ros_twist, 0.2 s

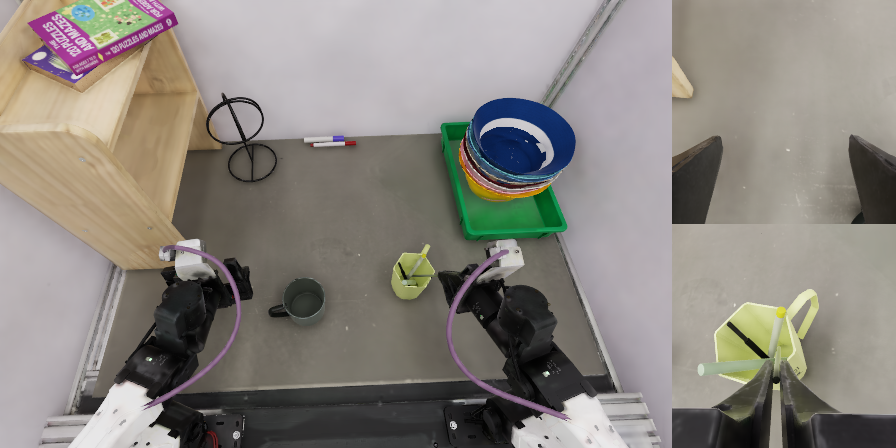R 263 -214 165, 90 28 -33, 18 -94 -29, 4. L 293 239 144, 92 -2 -39, 5 -99 16, 86. Camera 12 7 834, 49 -1 -87, -3 -100 -1

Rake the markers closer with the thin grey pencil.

right_twist: {linear: {x: -0.048, y: -0.055, z: 0.230}, angular: {x: 0.02, y: -0.03, z: 0.00}}
right_gripper: {position: 0.000}
left_twist: {linear: {x: 0.000, y: 0.000, z: 0.000}, angular: {x: 0.00, y: 0.00, z: 0.00}}
left_gripper: {position: 0.086}
